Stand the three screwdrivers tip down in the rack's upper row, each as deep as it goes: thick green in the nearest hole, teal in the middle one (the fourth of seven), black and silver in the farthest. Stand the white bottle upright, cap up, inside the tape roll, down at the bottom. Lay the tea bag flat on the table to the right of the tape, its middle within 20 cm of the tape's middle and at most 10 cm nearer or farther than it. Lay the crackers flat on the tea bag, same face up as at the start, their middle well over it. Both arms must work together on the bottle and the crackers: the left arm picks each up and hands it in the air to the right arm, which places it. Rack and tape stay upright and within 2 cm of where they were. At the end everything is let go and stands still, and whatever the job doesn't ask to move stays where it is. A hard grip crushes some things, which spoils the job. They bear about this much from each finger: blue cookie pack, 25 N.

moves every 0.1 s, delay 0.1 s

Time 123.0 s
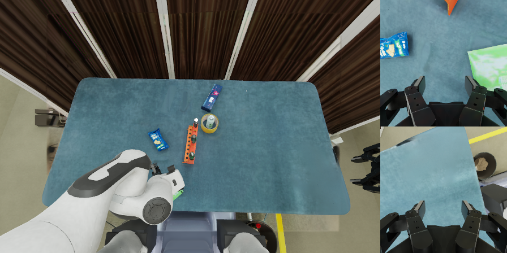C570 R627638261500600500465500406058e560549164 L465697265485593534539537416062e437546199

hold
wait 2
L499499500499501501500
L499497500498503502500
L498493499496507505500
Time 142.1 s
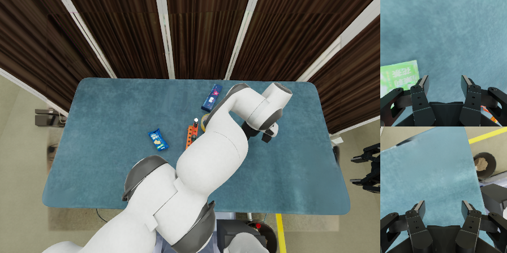C570 R627638261500600500465500406058e560549164 L552697296473589463454454424051e487601243

L499497491496500498500
L500496493497500497500
L501496495497500497500
L501496497
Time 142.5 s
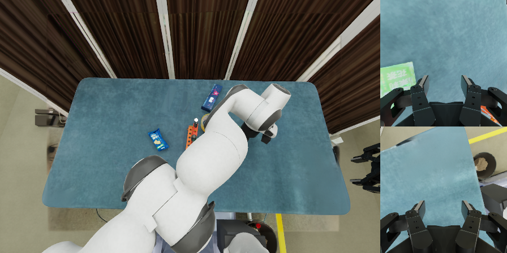C570 R627638261500600500465500406058e560549164 L552698294473588461454453425051e487600243

hold
hold
L501502502
L501503502
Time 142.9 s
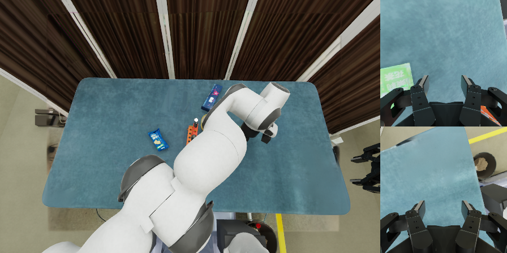C570 R627638261500600500465500406058e560549164 L552696293474588459453452426051e486599243

L502503501
L502503501
L502503502
L502502502
L502502502
L501502502
L501502501
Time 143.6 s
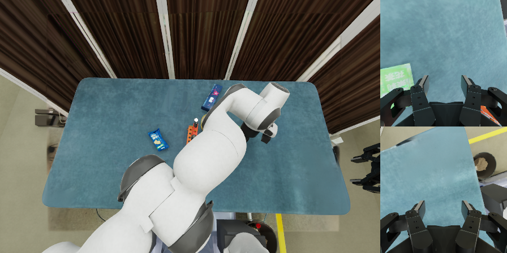C570 R627638261500600500465500406058e560549164 L552696293475588459453452426051e486599243

L501502501
L499496501
L498490502501501499500
L494473503501502497500
L489456504500503495500
L480437505500504493506
L472425504499505492506
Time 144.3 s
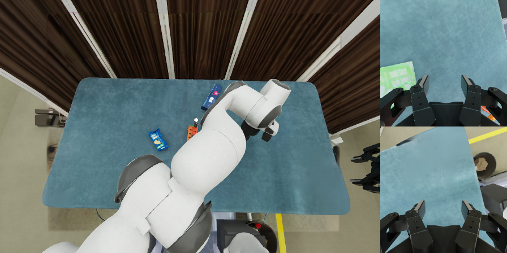C570 R627638261500600500465500406058e560549164 L552691295477589461450455426052e484595242

L462421504499506491508
L454423502498506492500
L444431502498506492507
L438439501497506492500
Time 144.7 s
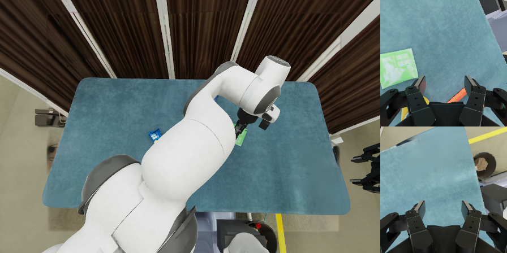C570 R627638261500600500465500406058e560549164 L544670301484592464442462428061e475581240

L439454500497505493506
L443465499497505494500
L447473499498505495500
L463483496498504497500
